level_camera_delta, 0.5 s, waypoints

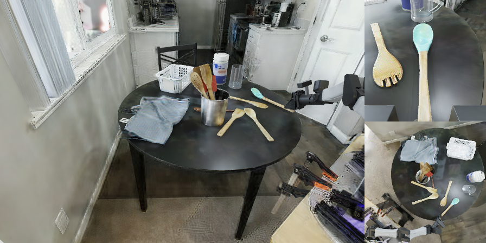R 627 576 1009, -49 42 76, 84 1 54, 17. Camera 601, 1 56 83, 100 -1 0

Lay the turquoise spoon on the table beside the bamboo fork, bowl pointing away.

R496510496499498501483
